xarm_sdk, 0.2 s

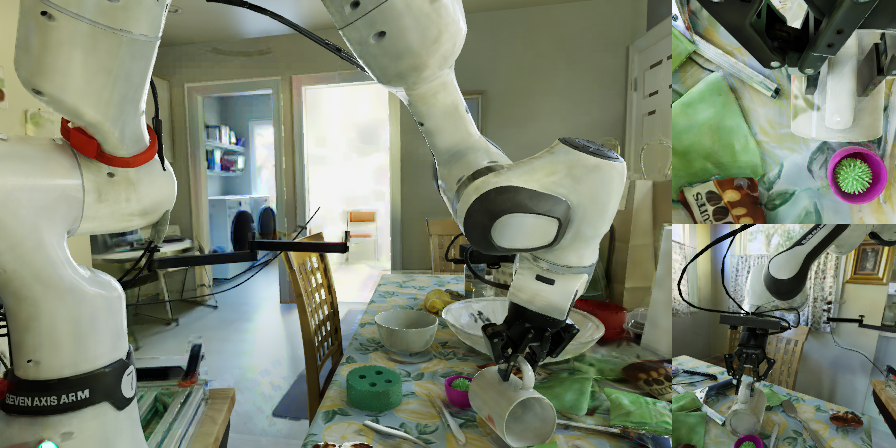R 570 100 96, -2 42 -91, -99 -10 -2, 30. Camera 269 -479 375, 7 99 -9, 100 -7 -3
arm.set_servo_cartesian([569.7, 99.9, 96.4, -178.7, 24.9, -83.6])
arm.set_gripper_position(308)

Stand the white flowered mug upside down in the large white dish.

arm.set_servo_cartesian([555.5, 89.9, 104.5, -179.8, 9.3, -85.0])
arm.set_gripper_position(299)
